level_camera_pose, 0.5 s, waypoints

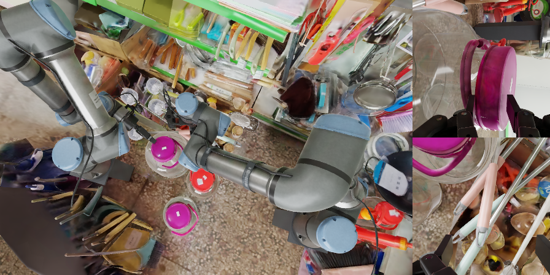R -56 1064 325, 3 100 7, -10 -7 99, 87. L -255 1163 270, 74 35 -57, 28 -94 -21, 37. Camera 1509, 0 97 24, 100 0 0
R486766331503600507490493599087 L436791318574535443528406479037

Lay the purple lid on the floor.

R511786353508599513529485594050 L436789317574535443528406479000
